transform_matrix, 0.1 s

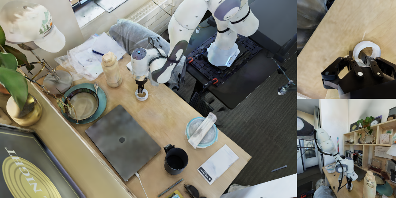R 526 -148 16, 1 0 -100, 72 69 1, 30. Camera 930 389 1219, -29 -34 -89, -75 67 -1
matrix: -0.694 0.720 0.008 0.526 0.720 0.694 0.003 -0.148 -0.003 0.008 -1.000 0.016; gripper: 0.030

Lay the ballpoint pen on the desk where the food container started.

matrix: -0.658 0.753 -0.002 0.513 0.753 0.658 0.005 -0.157 0.005 0.001 -1.000 0.077; gripper: 0.044
